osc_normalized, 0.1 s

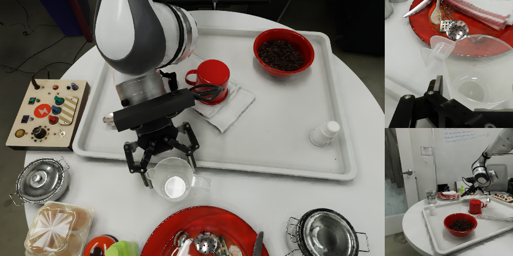R 814 -48 52, 74 29 -61, 36 -93 0, 84. Camera 952 -8 557, -45 1 -89, 1 100 0

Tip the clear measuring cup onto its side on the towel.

[-0.002, 0.002, -0.004, 0.005, 0.005, 0.002, -0.05]
